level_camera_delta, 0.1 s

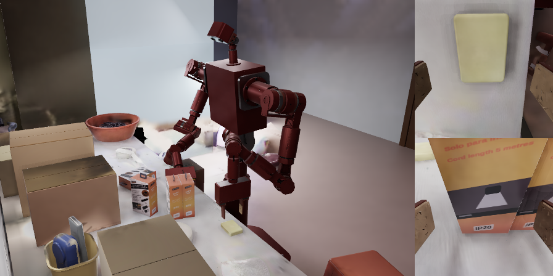R -108 835 1536, 20 42 -88, -97 0 -23, 74. L 101 807 1324, 0 100 0, 90 0 43, 74. Base. Head 0 60. Camera 889, 0 34 94, 100 0 0

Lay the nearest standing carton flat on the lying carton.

R503500490500500500500 L500500500500500500500 B500500500 E500500
